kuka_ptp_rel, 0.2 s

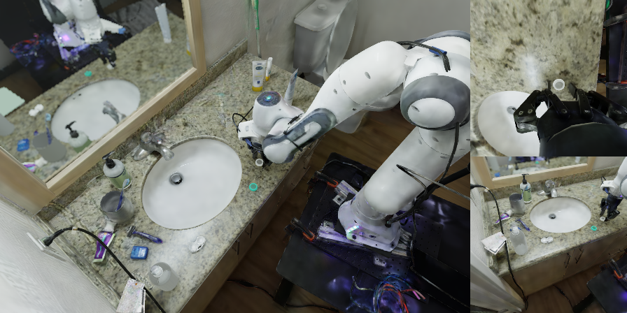R joints -17 0 17 -153 1 153 -75, 416 -3 20, 0 -1 -100, -96 29 -1, 52. Camera 209 555 974, 27 -46 -85, -87 -50 0

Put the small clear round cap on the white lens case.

GRIP(51.9)
